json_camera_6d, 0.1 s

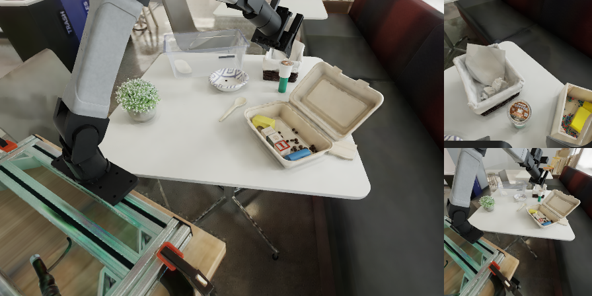R 171 -295 710, 61 0 80, 69 50 -52, 74. Camera 450, -3 -71 -70
{"arm": {"position": [0.171, -0.295, 0.710], "rotation": [0.400, -0.864, -0.305, 0.688, 0.503, -0.524], "gripper": 0.074}}

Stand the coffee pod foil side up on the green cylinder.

{"done": true}
